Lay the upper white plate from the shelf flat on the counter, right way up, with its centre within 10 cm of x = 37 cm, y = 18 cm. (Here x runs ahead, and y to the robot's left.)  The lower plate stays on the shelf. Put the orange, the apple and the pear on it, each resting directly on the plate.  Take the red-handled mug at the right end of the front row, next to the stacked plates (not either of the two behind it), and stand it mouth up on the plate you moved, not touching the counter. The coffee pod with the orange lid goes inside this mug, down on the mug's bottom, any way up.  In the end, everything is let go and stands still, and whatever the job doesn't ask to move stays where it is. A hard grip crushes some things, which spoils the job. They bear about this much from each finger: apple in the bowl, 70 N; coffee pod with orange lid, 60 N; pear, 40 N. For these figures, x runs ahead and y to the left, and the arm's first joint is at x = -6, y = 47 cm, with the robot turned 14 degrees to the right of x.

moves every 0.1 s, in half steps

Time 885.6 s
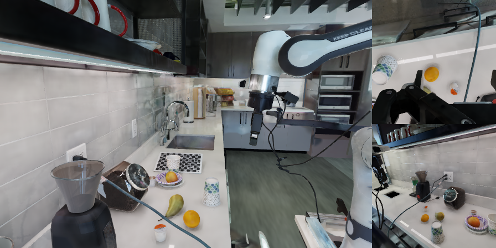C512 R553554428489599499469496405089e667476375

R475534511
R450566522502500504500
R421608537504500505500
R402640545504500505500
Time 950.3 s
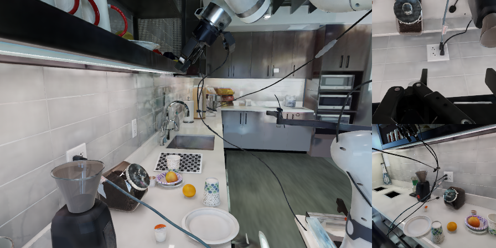C512 R491499443442581508480495402077e606475351

R519684518503504474500
R518678529502504476500
R519674548502504476500
R517668563501504475500
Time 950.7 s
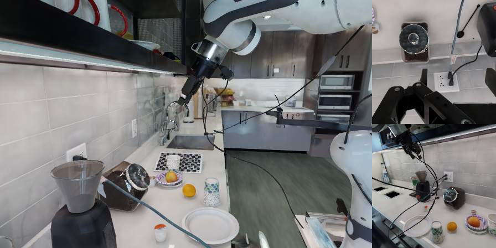C512 R494523445451587508476496403077e603476349

R513662577501502475500
R510656587498500476500
R507648596494498478500
R503642603493498480500
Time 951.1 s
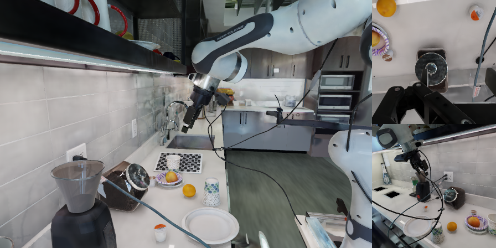C512 R498550457464593511472500404077e595476357

R499634606492496482500
R493624607490496485500
R488614609492496486500
R489612611492498486500
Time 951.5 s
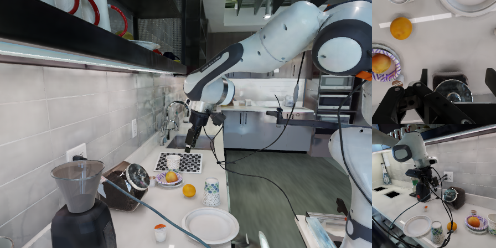C512 R502577475476597507471500404077e581478376

R489614611493498484500e404568606
R489626614495500481500e395588601
R490636612496500479500
R493644612494500478500
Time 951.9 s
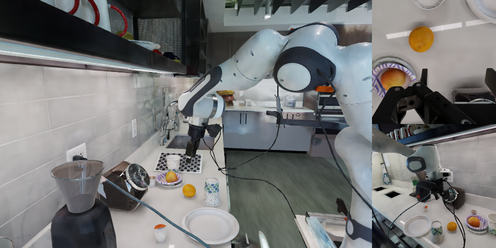C512 R504595492484599506469501405077e569488391

R492630597493500480500
R490616585492498482500
R483572553493498489500
R480536527492498493500
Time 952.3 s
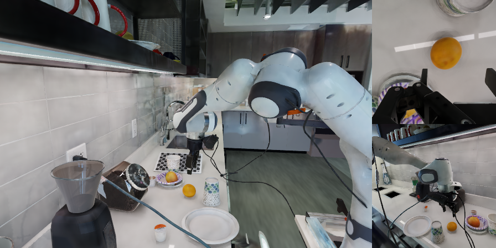C512 R506613504494600505468503405077e559502400

R477506508494496499500
R479492497493498500500
R482490494492498502500
R488492493492500502500
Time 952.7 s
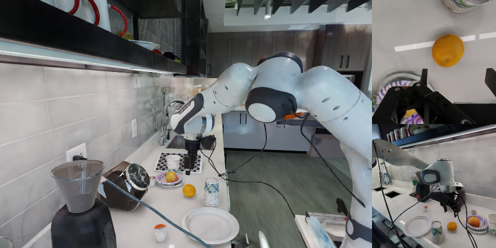C512 R503613504494600505470503405077e557505402

R493496496493500500500
R497498498
hold
hold
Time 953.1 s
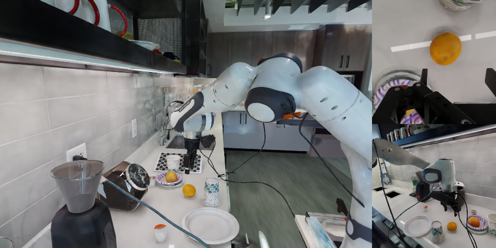C512 R503612504494600502470500405077e558505403

hold
hold
hold
hold
hold
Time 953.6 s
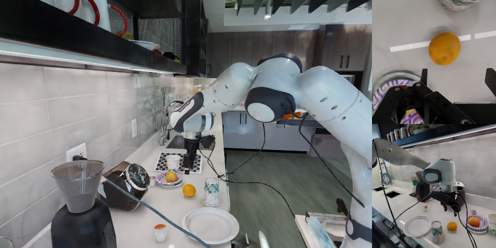C512 R503613504493600502470500405077e558505403

R505522503500502500510
R510546506500500500510
R512582511503500499508
R513610517
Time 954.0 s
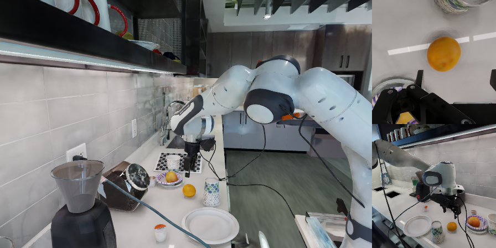C512 R504619503494600500469498405087e557507405

R507610520
R502600520506498501500
R495578520506496501500e488544525
R490560522505496503500e491536523
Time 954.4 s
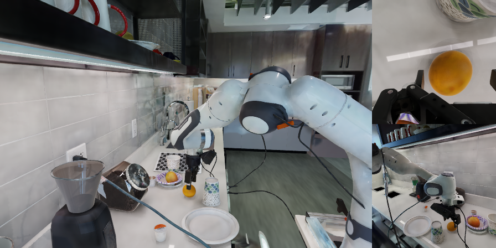C512 R505632503496600500468498405087e554514407

R488550521506496506500
R491546520507496504500
R493534517507496504500
R495522516505496503500
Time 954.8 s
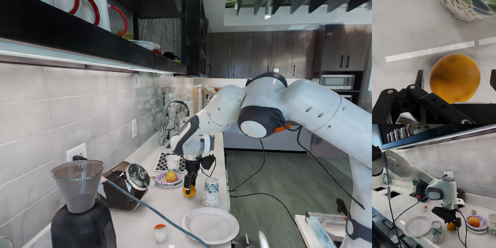C512 R504639504495600500468498405087e553518410

R495512516505496503500
R495506516505496503500
R496504514504496505500
R497506512505496503500
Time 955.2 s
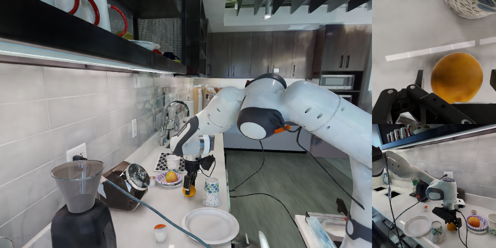C512 R504640505495600500468499405087e553519410

R498506511505498503500
R500506507
R501504503
hold
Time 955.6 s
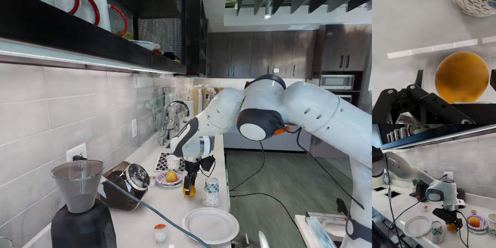C512 R504641506494600502469500405087e553519411

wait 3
R502498497
R502498497
R502498497
R502498497
R502498497
R502498497500500500460
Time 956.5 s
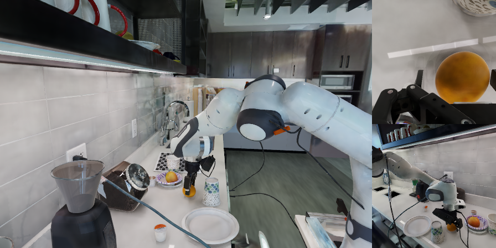C512 R504641506494600502469500405087e553520411

R502498497500500500460
R502498497500500500460
R502498497500500500460
R502498497500500500460
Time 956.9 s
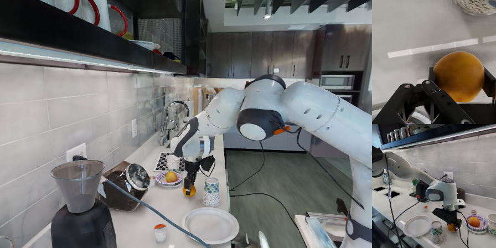C512 R504640506494600503469500405060e553519410

R502500497500500500460
R502500497498500499460
R502500497498500499460
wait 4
R502468497
R502438497
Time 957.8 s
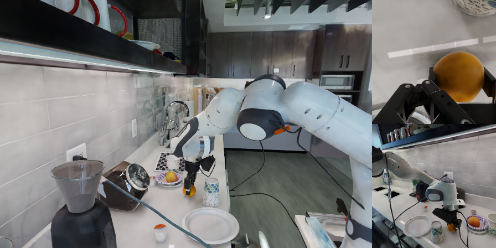C512 R504640506494600503469501405060e553518410

R502386485499498502490
R500340472500498504490
R498318439500498512490
R499316407500498516490e584336426
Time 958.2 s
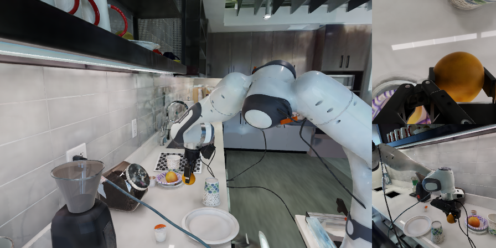C512 R503624506491599505470503405060e555510405

R504326382498498520490e606330420
R504332373500498523490
R505334376502498524490
R503334379504500525490
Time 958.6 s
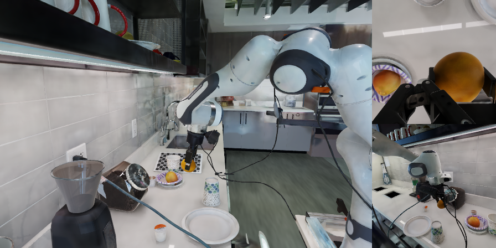C512 R502598487481598506474501404060e572486392

R500332384503500527490
R497332394503500527490e732378526
R496374424499502525490e697410551
R494398439495502525490
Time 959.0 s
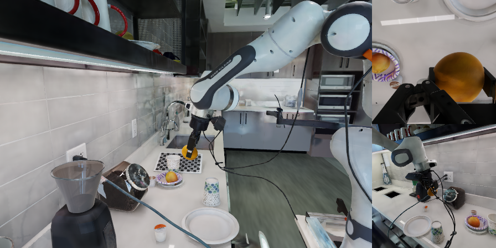C512 R503578472475597509476503403060e596471389

R488402456497502526490
R482370451498502531490
R471328439499502538490
R466286439500502544490
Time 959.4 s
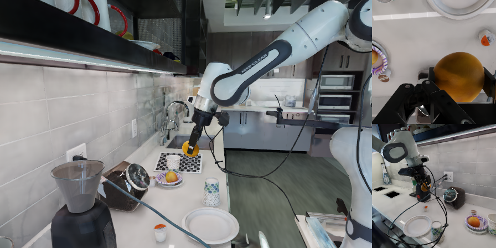C512 R503572461472596508478502402060e617467403

R475264451503504546490
R491270460503506539490
R503284467504506533490
R505296471506508526490
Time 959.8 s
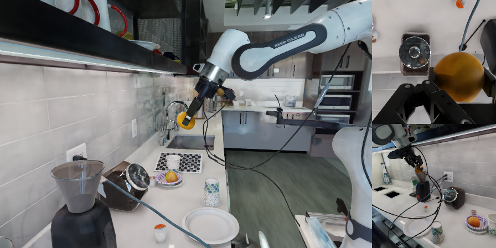C512 R497537447451587506483498401060e642469409

R505302475507508525490
R502300480508510523490
R499298486508510523490
R497298489507510520490
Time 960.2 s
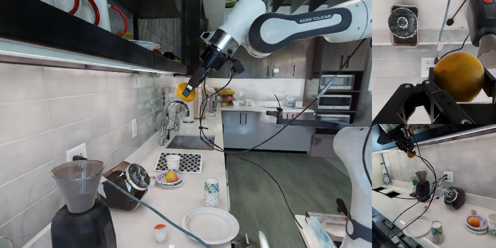C512 R496511436440579506486497401060e652472408

R497300489507512520490e510496475
R494300490507512520490e499492474
R492300486507512520490
R489302482504510521490
